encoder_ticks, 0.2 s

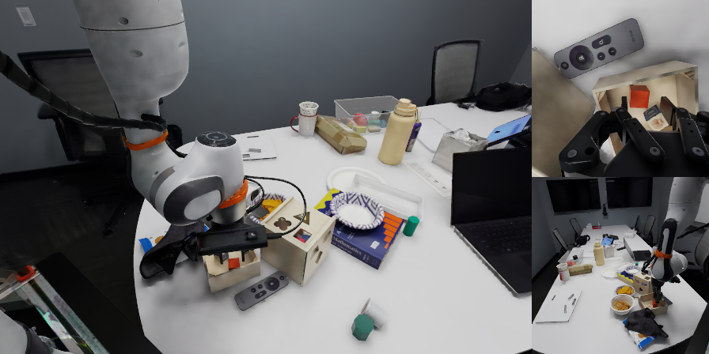R joints -5 28 0 -151 9 180 -55, 393 -47 60, 0 0 -100, -65 76 0, 50. Camera 81 -339 632, 68 42 -60, 52 -85 0
1989,2364,2050,327,2151,4091,1417,50

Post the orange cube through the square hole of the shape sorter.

1982,2400,2057,344,2151,4112,1416,49
